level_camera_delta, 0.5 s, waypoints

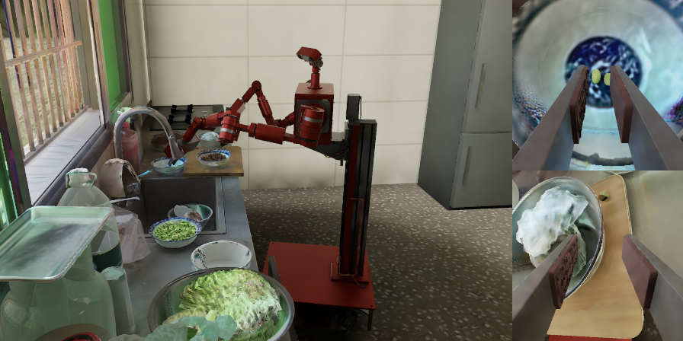R -186 641 2492, -62 73 -28, 4 39 92, 35. L -414 725 2097, -49 78 40, 62 -1 78, 16. Base. Head 31 46. Camera 784, 0 34 94, 100 0 0

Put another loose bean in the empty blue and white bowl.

R500500500500500500499 L562444424492482482499 B500500500 E500499
